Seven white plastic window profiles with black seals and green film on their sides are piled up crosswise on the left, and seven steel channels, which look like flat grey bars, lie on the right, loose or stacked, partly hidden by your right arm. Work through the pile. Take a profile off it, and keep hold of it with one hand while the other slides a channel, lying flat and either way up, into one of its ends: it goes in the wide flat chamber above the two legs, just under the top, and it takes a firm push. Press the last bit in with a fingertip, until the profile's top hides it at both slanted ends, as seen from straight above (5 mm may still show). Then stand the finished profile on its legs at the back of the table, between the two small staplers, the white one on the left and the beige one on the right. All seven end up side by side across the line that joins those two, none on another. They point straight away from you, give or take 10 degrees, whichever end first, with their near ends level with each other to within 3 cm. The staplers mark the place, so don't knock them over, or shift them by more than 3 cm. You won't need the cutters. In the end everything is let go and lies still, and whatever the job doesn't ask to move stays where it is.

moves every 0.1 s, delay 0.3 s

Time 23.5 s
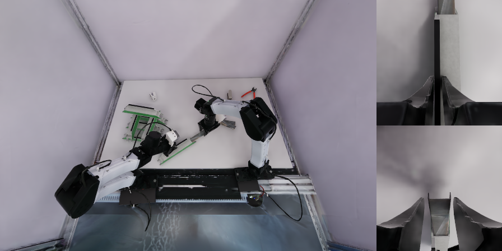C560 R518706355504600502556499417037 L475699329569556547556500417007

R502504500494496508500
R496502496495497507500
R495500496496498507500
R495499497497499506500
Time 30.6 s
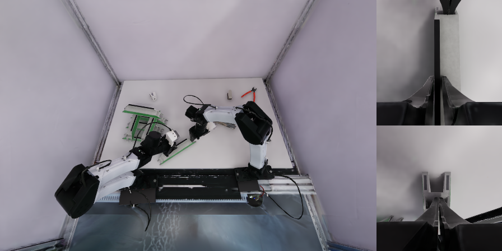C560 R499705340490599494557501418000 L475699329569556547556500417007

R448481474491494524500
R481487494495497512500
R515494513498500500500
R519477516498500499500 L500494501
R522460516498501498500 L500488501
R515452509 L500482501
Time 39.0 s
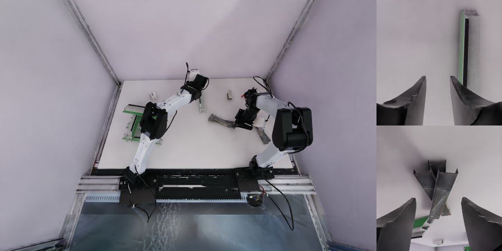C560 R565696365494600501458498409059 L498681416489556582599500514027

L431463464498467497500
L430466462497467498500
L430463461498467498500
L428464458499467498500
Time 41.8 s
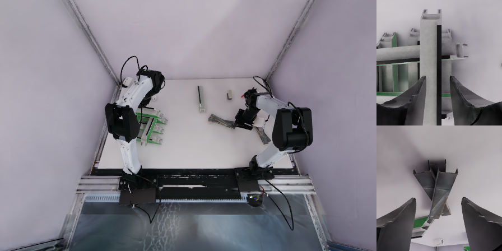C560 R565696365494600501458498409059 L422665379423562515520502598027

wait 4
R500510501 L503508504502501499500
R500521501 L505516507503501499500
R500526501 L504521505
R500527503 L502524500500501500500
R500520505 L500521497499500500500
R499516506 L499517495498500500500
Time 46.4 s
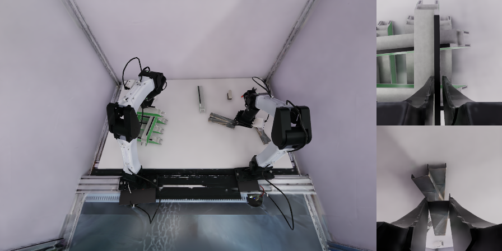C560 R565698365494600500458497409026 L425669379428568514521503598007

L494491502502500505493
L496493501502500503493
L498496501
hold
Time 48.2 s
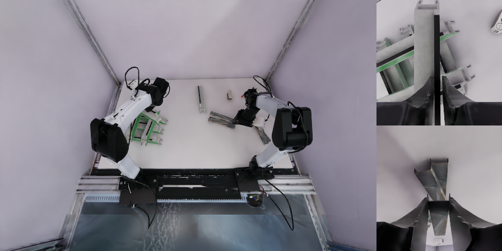C560 R565696366494600502458499409026 L432662371435560546558501581007

L547509480499537496493
L548510477499537496493
L550510475499537496493
L553510474499537496493
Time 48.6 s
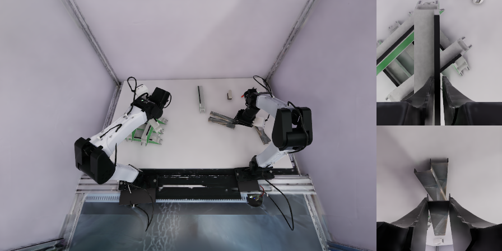C560 R565696366494600502458499409026 L441660362452560564581501559007

L555512472499537496493
L556513470499537496493
L556512468499537495493
L558510467500538495493
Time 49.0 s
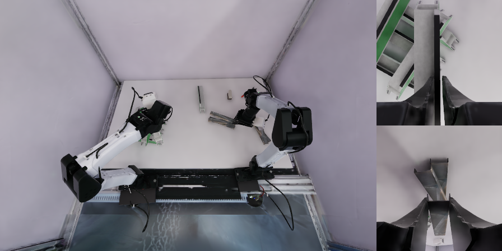C560 R565696366494600502458499409026 L451661351476561576595500530007

L560508467500540495493
L564507467501543494493
L566507467502546494493
R496500500500494500490 L560511471503547494493
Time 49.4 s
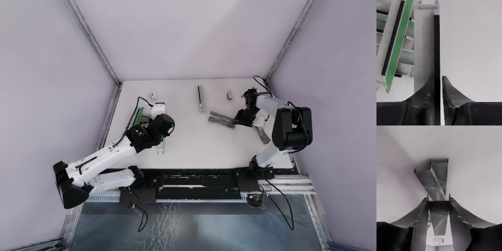C560 R565696366494600502458499409026 L463663339502561579600500497007

R493500501501489500490 L554514474504548493493
R487499503502481500490 L545518481505547493493
R481498506503475500490 L539519484507547493493
R476495509505471501490 L534518489508544493493
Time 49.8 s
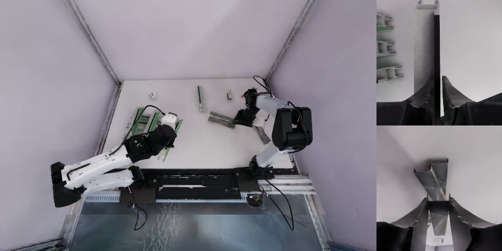C560 R565696365494600501459499409026 L475666329532560573592499460007

R475494510506469501490 L532517491509543492493
R476494509506468501490 L530512498510536490493
R475494510506467502490 L528507505511529488493
R475494511506467502490 L526513503508522489493
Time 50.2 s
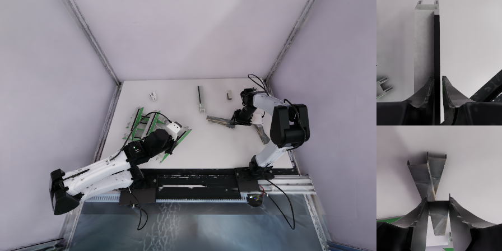C560 R560697366494600500480499402026 L478676325553561559574500433007

R474494510506467502490 L525522499505518491493
R474493510506467502490 L524525494503516492493
R474493509506467502490 L521522494503514493493
R475496508505469502490 L522510497504512491493
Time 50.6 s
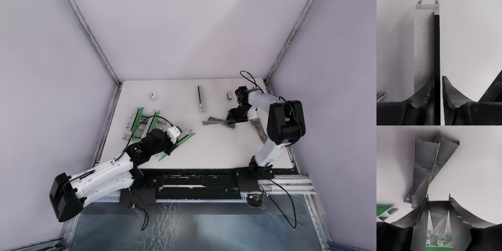C560 R553697367493600501513502401026 L479686326564559550561502421007

R477500505504472502490 L523502500505510489493
R477509500503479502490 L520506498503510491493
R477516497503485502490 L516512494501510493493
R478521496503491502490 L506515492497506498493
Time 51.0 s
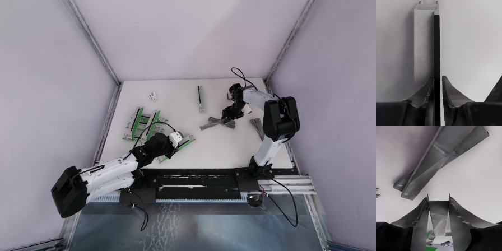C560 R547697369492600502541505409026 L479695325564561547558502419007

R480525493502495502490 L498513491495502502493
R486519495502498502490 L500507493497502501494
R490510500502499502490 L501506493497503500493
R493502504503501502490 L502507493496504500493
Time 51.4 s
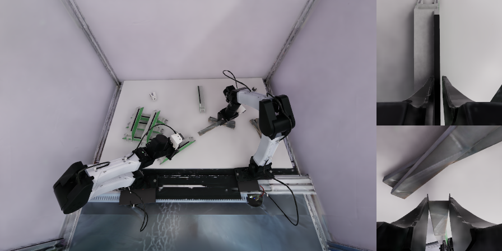C560 R542703367491600501552506415026 L478699324563562546558501419007

R494499505502501502490 L503507493496504499493
R494499503 L504507492496505499493
R495500501 L504507492496505499493
R495500501 L504507493497504499493
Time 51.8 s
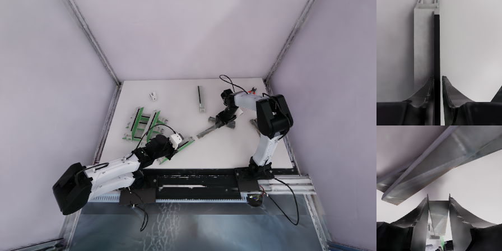C560 R540705367491600502553507416026 L477699324562563547559502419007

R496500501 L504506493497504499493
R498500500 L503505494497504499493
L502505493497503499493
L502505493497503500493
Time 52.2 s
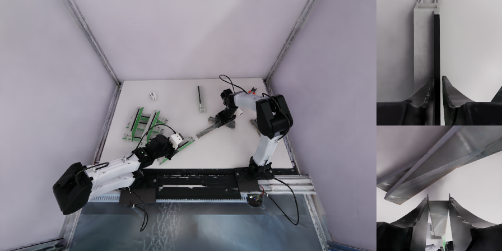C560 R540705367490599503553508416026 L477699324562563547559502419007

L502505493498503500493
L501505494498503500493
L500504495
L499504496
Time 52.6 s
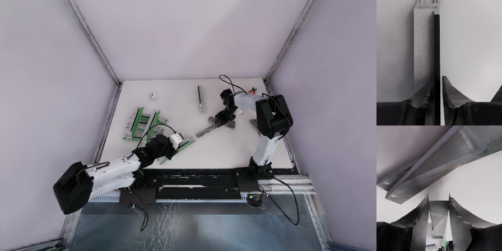C560 R539705367490599503553508415026 L478699324563563546558501419007

L498505496
L497505497
L497505497
L497505497
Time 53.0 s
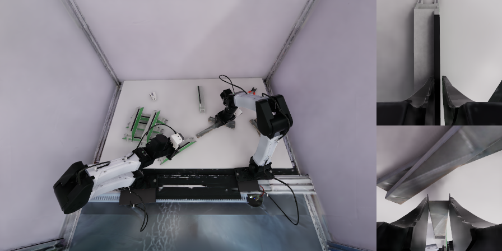C560 R539705367490599503553508415026 L479699324565562544557500418007

L497505497
L497505497
L497505497
L497505497
R496500498 L499502498
R492500497499500501490 L501500500500500500493
R489500495
R488500494499500501490
R487499494
R487499494500500500490
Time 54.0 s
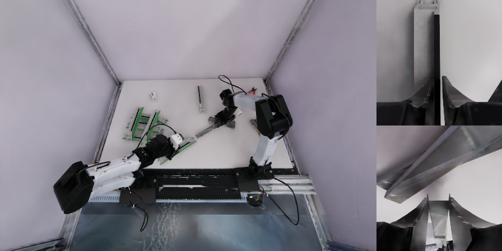C560 R538705366489599503553508416026 L479699324565562544556500417007

R488499494
R488499494500500500490
R492500496
R494500498501501499490
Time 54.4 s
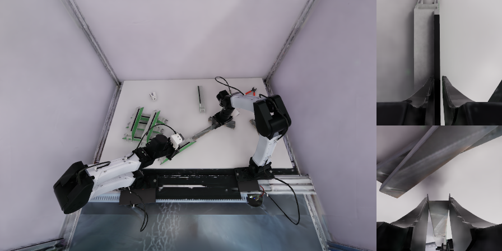C560 R534705364489599502555508417026 L479699324565562544556500417007

R497500499501501498490
R499500500
R500501500502499497490
R502501501502498497490
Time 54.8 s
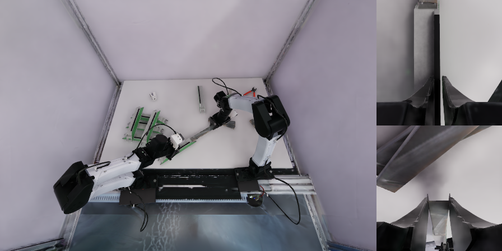C560 R531705363489599502555507417026 L479699324565562544556500417007

R502501501502498497490
R503501501502499497490
R503501501502499497490
R503501501502499497490
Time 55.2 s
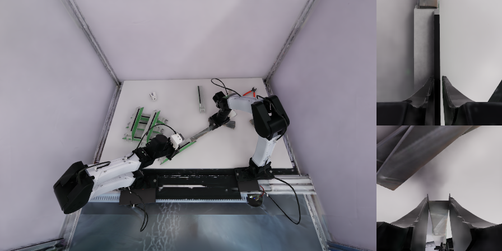C560 R530705363489599502556507417026 L479699324565562544556500417007

R503501501502499497490
R503501501501499497490
R503500500
R503500500
R503500501
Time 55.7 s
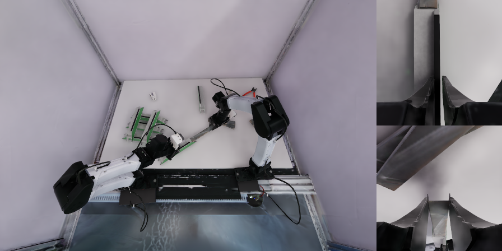C560 R530706363490599503556508417026 L479699324565562544556500417007

R503500501
R503500501
R502500502
R502500502
R502500502
R502500501
R502500501
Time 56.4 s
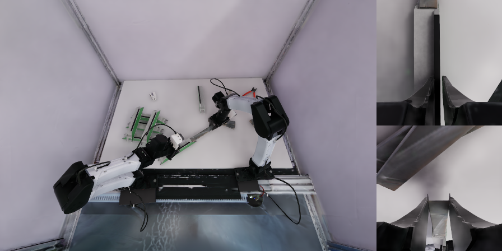C560 R530706363491600503556508418026 L479699324565562544556500417007

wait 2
R500500500500501498490
R498499498499501497490
R496499497498501496490
R494499495497502495490
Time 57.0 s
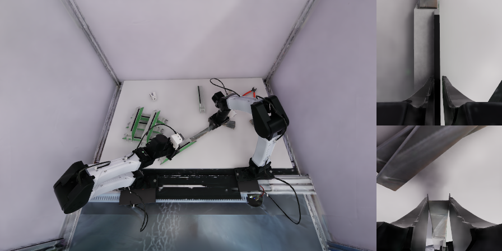C560 R531706363492600504557508418026 L479699324565562544556500417007

R493501493496502495490
R492502492495503495490
R487503488495504496490
R483502485495504497490
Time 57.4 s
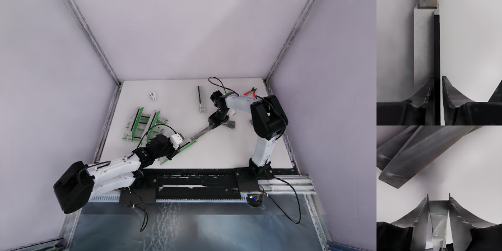C560 R530704364497600504558506419026 L479699324565562544556500417007

R475502479496504499490
R469501475496504501490
R465501472496504502490
R464501471495504503490
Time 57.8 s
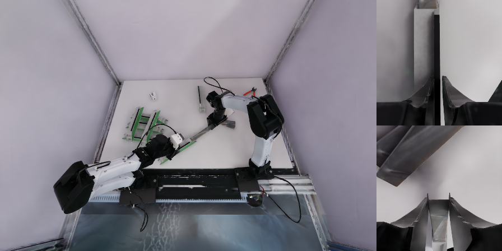C560 R528705363503600504559501419026 L479699324565562544556500417007

R465501471495505503490
R466500472495505504490
R473499477494505504490
R475500480493504506490
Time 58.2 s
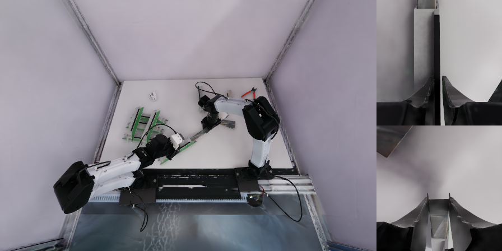C560 R520705357506600505559501420026 L479699324565562544556500417007

R479499483493504508490
R482499485493504508490
R492501493492503510514
R502503500491503511513
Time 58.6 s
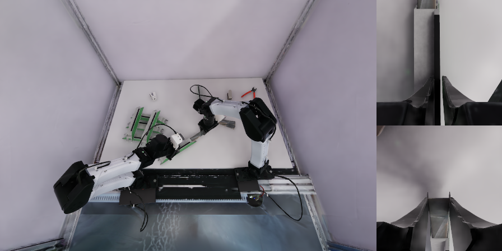C560 R517705354510599507558500419026 L479699324565562544556500417007

R516506510489503513512
R532509520490503512500
R535510521491501511500
R528510516492499511500
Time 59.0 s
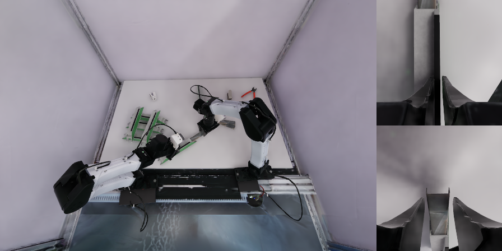C560 R516705354506600503558499418037 L479699324565562544556500417007

R512507504494497510500
R501505497495496509500
R495502494496497507500
R494502494496499507500
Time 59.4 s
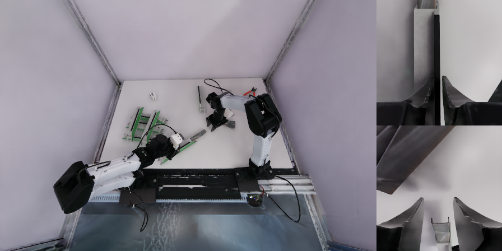C560 R529707362501600498553498415037 L479699324565562544556500417007

R495502494496500506500
R495502495496500506500
R496502495497500505500
R497501496498501503500
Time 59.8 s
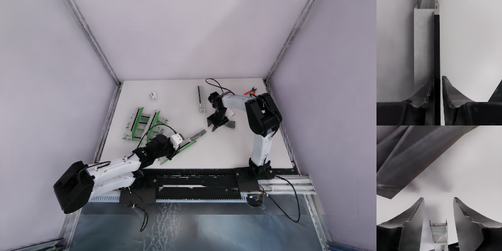C560 R529708362499600496556498417037 L479699324565562544556500417007

R499501498
hold
R501499502
R501499502
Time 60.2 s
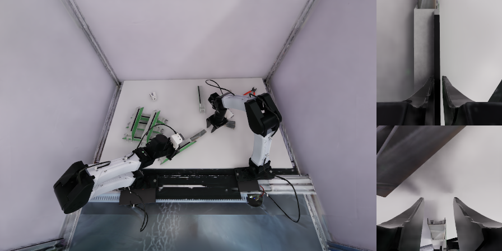C560 R528708361494600494557498418037 L479699324565562544556500417007

hold
hold
hold
R497500499500500500462
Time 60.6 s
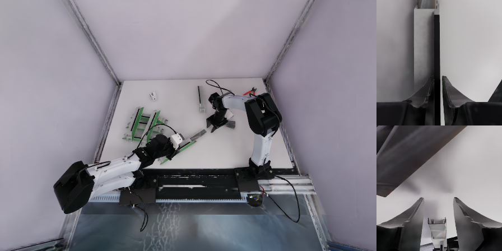C560 R528708361494600493557498418037 L479699324565562544556500417007

R493500498500500500462
R489501497500501500476
R487501495
R483501491
R480501489
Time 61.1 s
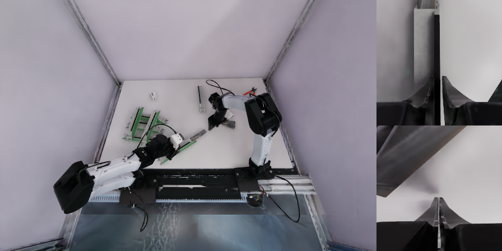C560 R528708361494600493556498417000 L479699324565562544556500417007

R474498484498499503500
R471495480496499506500
R467492477494498510500
R465489475492498512500
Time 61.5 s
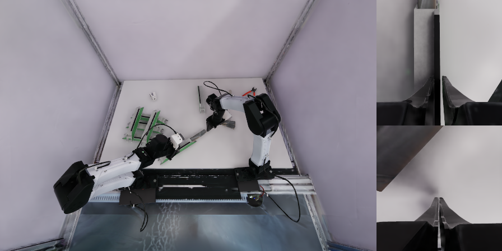C560 R524708359494600493556498417000 L479699324565562544556500417007

R462490473493498511500
R459490471494498510500
R458492472496498508500
R459492473497499507500
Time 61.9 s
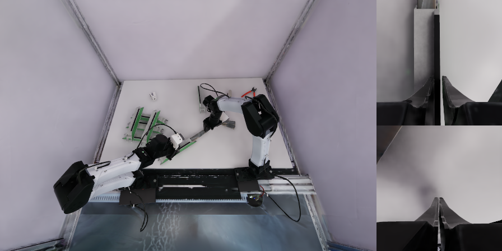C560 R519708355491599491556498417000 L479699324565562544556500417007

R460492475497499507500
R461493476497499507500
R461493477498499507500
R459493478498499507500
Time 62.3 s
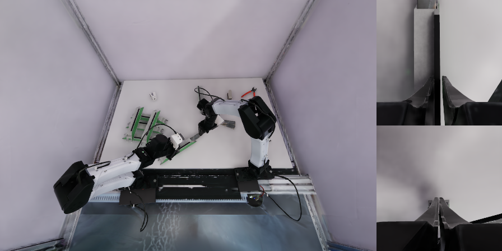C560 R511707349488599489557498418000 L479699324565562544556500417007

R458492477498499507500
R457492478498499507500
R462491483498499508500
R463490484497498510500
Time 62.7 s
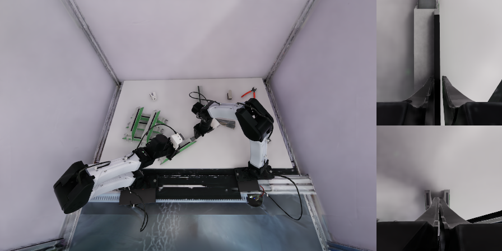C560 R504707344487599489557498418000 L479699324565562544556500417007

R490495499501499502500
R515500514505500493500
R520498517505499494500
R524495520505499495500
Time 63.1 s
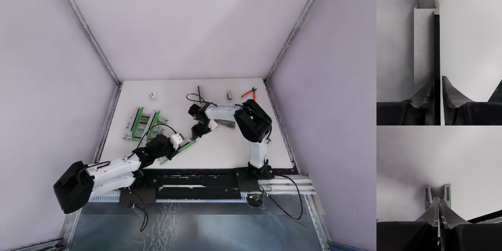C560 R502707343489599490555498417000 L479699324565562544556500417007

R518494515504499497538
R511494508503498497538
R504493501502497498531
R502493500502497499500
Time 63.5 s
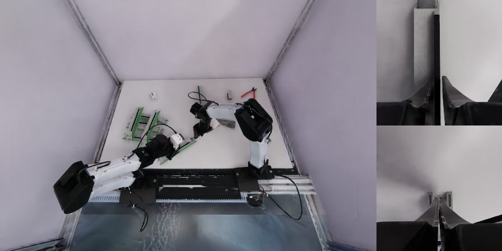C560 R506708347492599492554498416003 L479699324565562544556500417007

R501493500502497499500
R500493500502497499500
R500493500502497500500
R498493501
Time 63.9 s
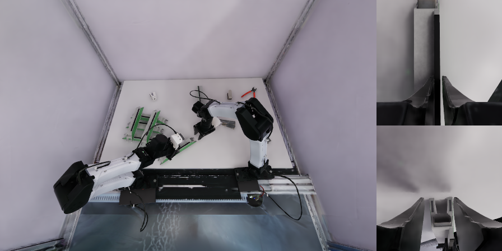C560 R508708348493600493553497416037 L479699324565562544556500417007

R497493502
R497494502
R497496501
R498499500
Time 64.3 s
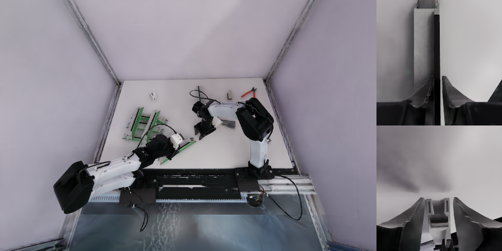C560 R509707348495600493555497417037 L479699324565562544556500417007

hold
hold
hold
hold
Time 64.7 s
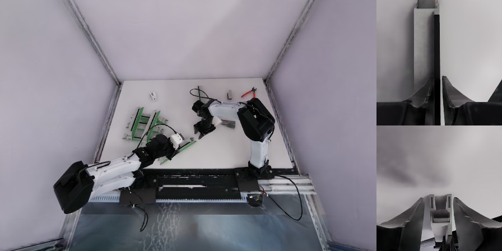C560 R508706348494600494556499417037 L479699324565562544556500417007

R497499496498501501462
R495498492495501503462
R489498488496500503476
R484499485497501504500
R479499484498501503500
R477499484499502503500
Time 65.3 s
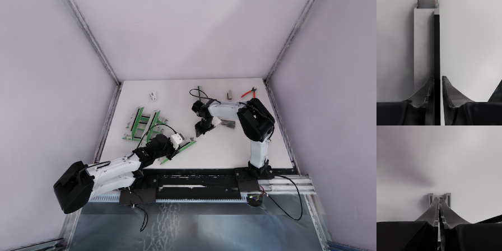C560 R507706347493600493556498417000 L479699324565562544556500417007

R475497486498502506500
R472495488497503510500
R469493487495502513500
R463490483494500516500
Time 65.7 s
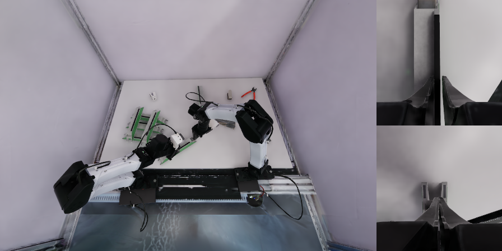C560 R503705343493600493559498419000 L479699324565562544556500417007

R460489481494499516500
R461489481494499516500
R459487480493498517500
R455485478492497520500
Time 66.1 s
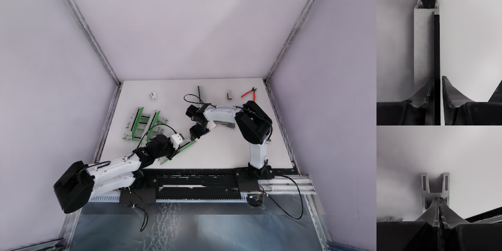C560 R500705341490599493558500418000 L479699324565562544556500417007

R453483477491496521500
R451482475491495523500
R483488494495498511500
R515493514499501500500
